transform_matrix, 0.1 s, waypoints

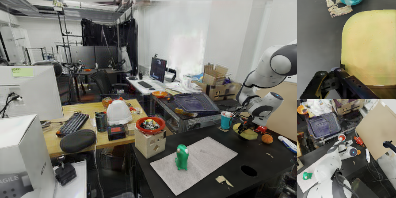R 476 -478 49, 34 -16 -93, -45 -89 0, 67. Camera 245 601 618, 72 -61 -35, -64 -77 1
matrix: 0.829 -0.448 0.336 0.476 -0.417 -0.894 -0.164 -0.478 0.374 -0.004 -0.928 0.049; gripper: 0.067

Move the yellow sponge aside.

matrix: 0.829 -0.447 0.335 0.474 -0.415 -0.895 -0.167 -0.480 0.375 0.000 -0.927 0.051; gripper: 0.086
